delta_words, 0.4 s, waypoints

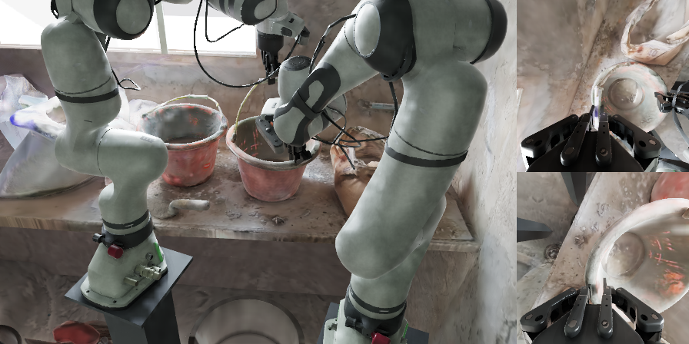R 108 676 1057, 4 95 30, -44 -25 86, 24. L 37 495 1236, 3 97 25, 30 23 -92, 14. Camera 849, 0 56 83, 100 0 0

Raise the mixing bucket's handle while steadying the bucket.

R right 1 down 2 near 2 tipaway 0 close 24 L right 15 up 10 near 39 tipaway 3 tipleft 1 close 14
